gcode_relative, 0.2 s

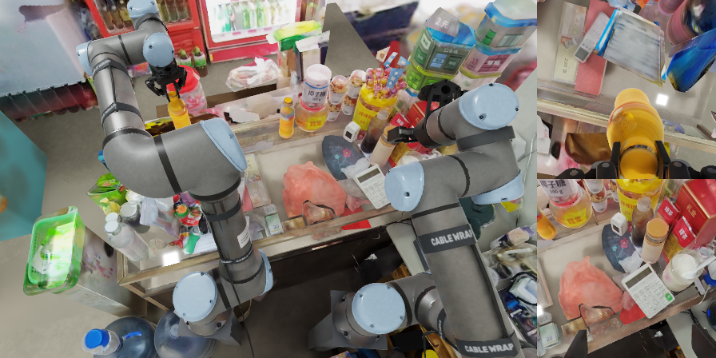R 375 -299 463, 46 -1 -89, -3 -100 0, 88. L 632 415 331, 0 0 -100, -56 83 0, 33. Camera -151 43 1097, 52 2 -85, 6 -100 1

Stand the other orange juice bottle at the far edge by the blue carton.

T2 G91 G1 X0.1 Y-0.1 Z-11.0 A0.0 B0.0 C0.0 S0.0
